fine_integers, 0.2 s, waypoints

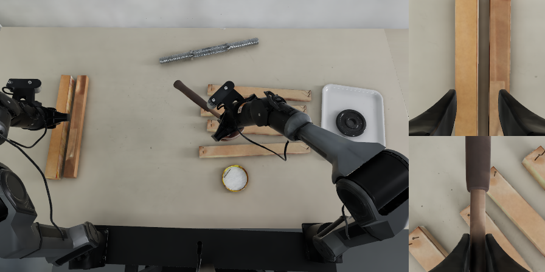R 324 -58 105, 29 36 -89, 73 -68 -3, 13. L 327 432 118, 33 4 -94, 1 -100 -4, 39. Camera 1 4 851, 34 -1 -94, -2 -100 0
32385,-5760,10471,-26208,-11315,-6179,1329,32683,43222,11802,-30544,-53,-5113,3869

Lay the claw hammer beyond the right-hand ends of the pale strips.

35271,-8997,12239,-27154,-9259,-7393,0,32686,43221,11804,-30543,-51,-5113,3817
